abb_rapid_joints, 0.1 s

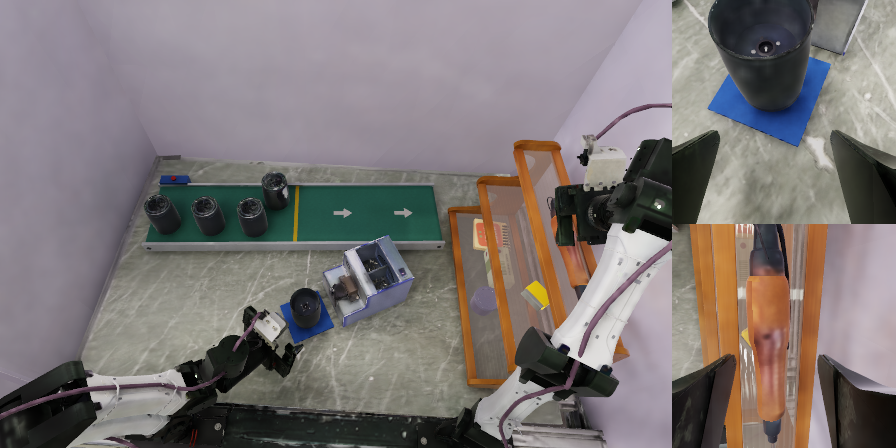R joints -25 104 143 -94 -7 -30, 323 -456 354, 56 -13 -82, 5 -98 19, 64. L joints -55 62 3 39 -16 -4, 197 96 56, 74 -59 -33, -62 -78 0, 89. Camera -101 -22 985, 54 2 -84, 6 -100 2
T_ROB_R: MoveAbsJ [-25.2,104.2,143.3,-94.2,-7.2,-29.9], vmax, fine, tool0;
T_ROB_R: g_MoveTo 64.2;
T_ROB_L: MoveAbsJ [-54.7,61.5,2.5,38.9,-16.1,-3.5], vmax, fine, tool0;
T_ROB_L: g_MoveTo 88.6;

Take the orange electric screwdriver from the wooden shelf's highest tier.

T_ROB_R: MoveAbsJ [-25.2,104.2,142.6,-93.8,-7.2,-29.9], vmax, fine, tool0;
T_ROB_R: g_MoveTo 63.6;
T_ROB_L: MoveAbsJ [-54.8,61.0,2.5,39.1,-16.1,-3.5], vmax, fine, tool0;
